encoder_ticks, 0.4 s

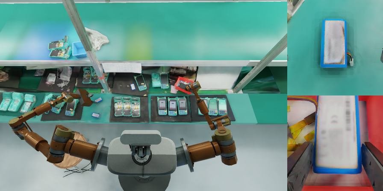R joints 130 -73 -102 -87 8 96 49, 607 -404 62, 51 -26 -82, -45 -89 0, 36. L joints 62 34 -42 -99 -81 39 24, 489 451 61, 29 -49 -82, -86 -52 0, 76. Camera -137 -21 1327, 46 2 -89, 1 -100 -1
3523,1219,892,1055,2144,3141,2611,36,2753,2432,1573,919,1124,2495,2317,76

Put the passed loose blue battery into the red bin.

3520,1218,888,1061,2140,3133,2612,26,2753,2432,1573,919,1124,2495,2317,76
